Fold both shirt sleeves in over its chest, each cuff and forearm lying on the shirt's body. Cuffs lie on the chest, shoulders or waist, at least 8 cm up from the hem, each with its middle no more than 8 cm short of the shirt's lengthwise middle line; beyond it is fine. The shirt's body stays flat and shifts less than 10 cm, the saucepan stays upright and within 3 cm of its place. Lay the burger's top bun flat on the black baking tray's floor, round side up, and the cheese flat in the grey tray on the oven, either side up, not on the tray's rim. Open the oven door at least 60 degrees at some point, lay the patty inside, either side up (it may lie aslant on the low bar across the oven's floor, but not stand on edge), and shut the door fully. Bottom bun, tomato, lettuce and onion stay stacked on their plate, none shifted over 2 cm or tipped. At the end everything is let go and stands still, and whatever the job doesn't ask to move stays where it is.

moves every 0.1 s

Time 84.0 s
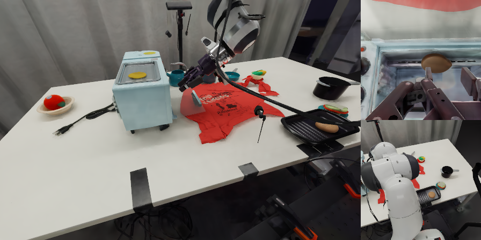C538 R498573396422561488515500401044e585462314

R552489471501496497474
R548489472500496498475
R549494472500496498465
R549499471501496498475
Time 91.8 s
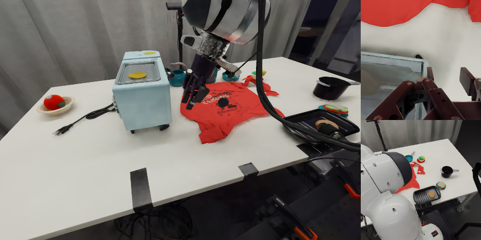C538 R504574359466593490533502406045e579442288

R539516468507495474516
R538516468508495474522
R536516469508495475516
R530510477506497482509
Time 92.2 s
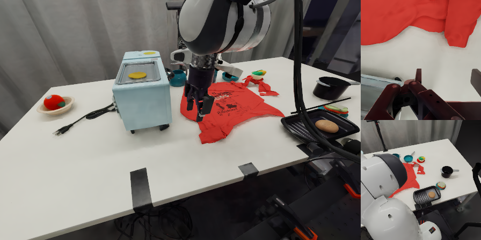C538 R510580351491600497540501408069e577441284

R525511480504499489500
R523511484502500494500
R523512486501501496500
R522512487501501496500
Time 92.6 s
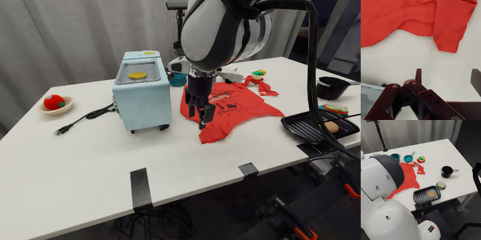C538 R512583347496600499541500409069e575441283

R519511488501501497500
R517510489501500497500
R516510490501500497500
R516510491501500497500
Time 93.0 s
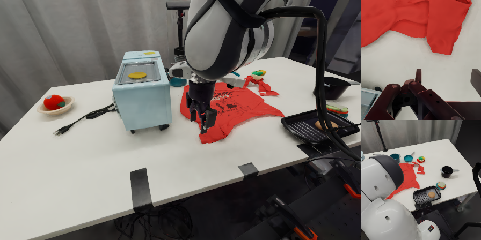C538 R512585344497600499541500409069e575441283

R516510492501501497500
R516509493
R516507495
R515505497
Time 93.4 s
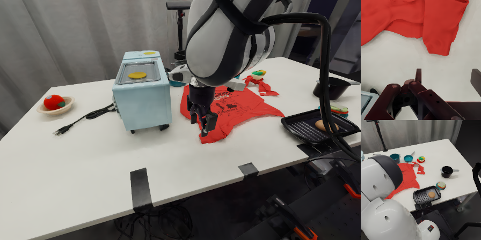C538 R513587343498600499541500409069e574442283

R515504498
R515504498
R512503498
R508501497
